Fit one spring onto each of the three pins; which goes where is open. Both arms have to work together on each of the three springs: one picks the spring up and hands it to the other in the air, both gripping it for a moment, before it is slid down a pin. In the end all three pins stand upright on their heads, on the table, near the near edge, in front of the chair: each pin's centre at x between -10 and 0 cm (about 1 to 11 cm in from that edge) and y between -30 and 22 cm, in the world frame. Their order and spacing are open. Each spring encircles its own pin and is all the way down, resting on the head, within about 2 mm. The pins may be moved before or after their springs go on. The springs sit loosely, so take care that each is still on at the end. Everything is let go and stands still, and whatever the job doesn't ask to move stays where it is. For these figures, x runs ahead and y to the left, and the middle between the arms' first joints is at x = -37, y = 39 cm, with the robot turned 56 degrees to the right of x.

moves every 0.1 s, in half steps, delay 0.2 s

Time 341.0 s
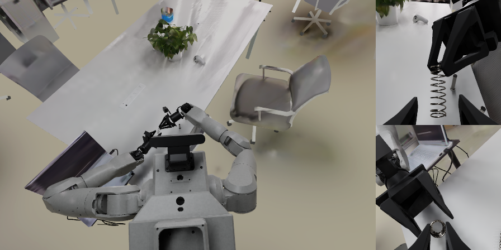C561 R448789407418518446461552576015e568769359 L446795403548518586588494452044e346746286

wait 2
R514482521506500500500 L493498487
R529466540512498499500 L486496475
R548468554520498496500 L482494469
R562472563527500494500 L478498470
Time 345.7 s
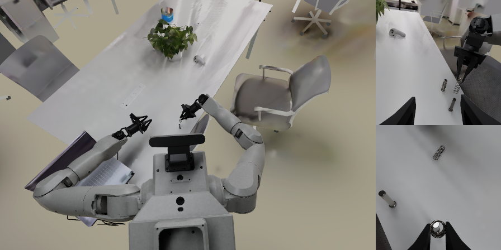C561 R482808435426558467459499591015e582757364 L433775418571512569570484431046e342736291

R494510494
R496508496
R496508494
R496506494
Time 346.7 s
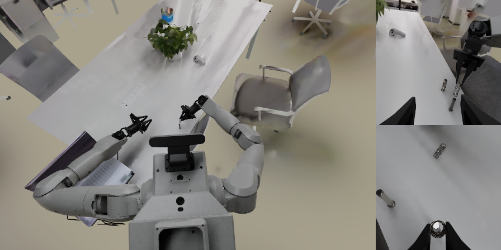C561 R481810434426558466458500591015e581758364 L433775418571512569570484431046e342736291

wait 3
R500504500
R498508498
R498510496
R496512496
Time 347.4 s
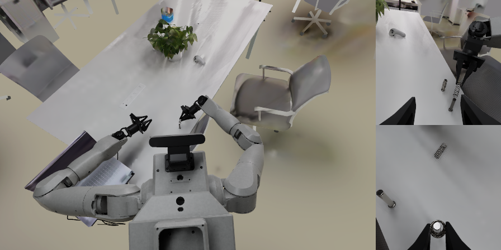C561 R481811434426558466458500591015e581758364 L433775418571512569570484431046e342736291

R496512498
R496510498
R496510498
R496510500
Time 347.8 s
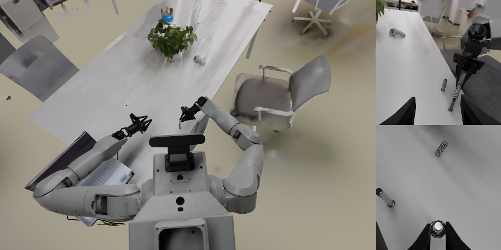C561 R481813433426558466458500591015e580759364 L433775418571512569570484431046e342736291

R496512500
R496512500
R496508498
hold
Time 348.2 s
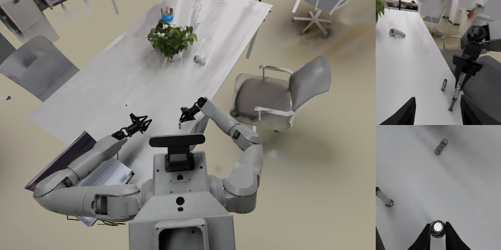C561 R480815433426558466458500591015e580760364 L433775418571512569570484431046e342736291

hold
hold
R496504498504500494500
R494510498507500488500
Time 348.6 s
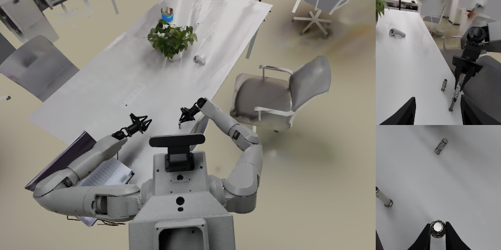C561 R480815433426558466458500591015e579760363 L433775418571512569570484431046e342736291

R494514496507500484500
R494516498507500482500
R496516504509500485500
R495516508509500489500
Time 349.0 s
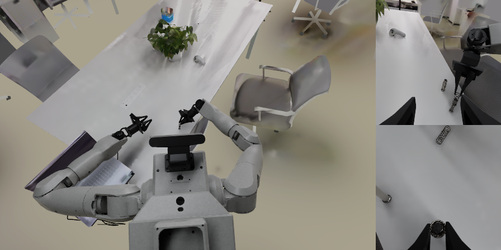C561 R479820432430564468458500591015e579760363 L433775418571512569570484431046e342736291

R496510506505500492500
R496508502
R498508504
R498508506502500498500
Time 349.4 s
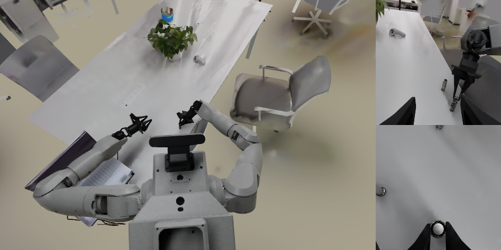C561 R479824431436571471458500591015e579760364 L433775418571512569570484431046e342736291

R500512506
R498512502
R498508504
R500506504
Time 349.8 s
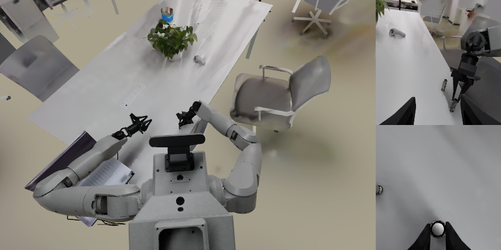C561 R479827432437572471458500591015e577760364 L433775418571512569570484431046e342736291

R500504504
hold
hold
hold
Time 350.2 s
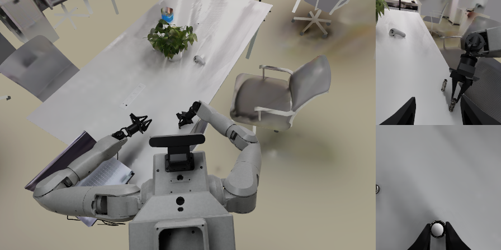C561 R478827432437572471458499591015e577760364 L433775418571512569570484431046e342736291

hold
R500500502502500498533
R500500502502500498533
R500498500500500500522
hold
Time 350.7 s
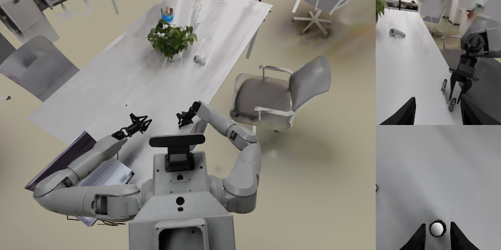C561 R478828432437573472458499591034e576760364 L433775418571512569570484431046e342736291

hold
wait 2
R504474502 L500496502500502500500
R508450503 L502492506498504498500
R504434502 L504490506
